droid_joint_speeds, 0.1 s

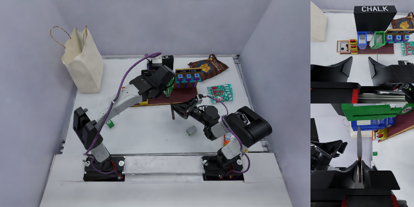R joints 27 92 11 81 -24 92, 259 -59 170, 63 78 0, -2 2 -100, 12. L joints -52 95 94 -49 -42 -39, 333 45 266, 82 5 -58, 6 -100 0, 52. Camera -171 40 954, 49 0 -87, -1 -100 0

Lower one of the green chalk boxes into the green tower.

[-0.05, 0.03, 0.06, 0.02, 0.02, -0.04, 1.00, 0.00, 0.00, 0.00, 0.00, 0.00, 0.00, 0.34]
